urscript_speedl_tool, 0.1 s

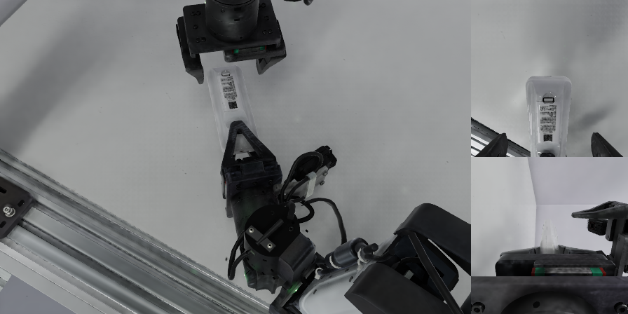R 9 603 355, -19 1 98, 1 -100 1, 22. L -4 553 425, -3 100 3, 98 2 18, 71. Camera 703, 1 88 47, 100 -1 0

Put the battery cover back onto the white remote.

speedl(in_tool([0.000, 0.000, 0.000, 0.00, 0.00, 0.00]), a=5) # right
rq_move(255) # right
speedl(in_tool([-0.001, -0.005, 0.000, 0.00, 0.00, 0.00]), a=5) # left
rq_move(62) # left
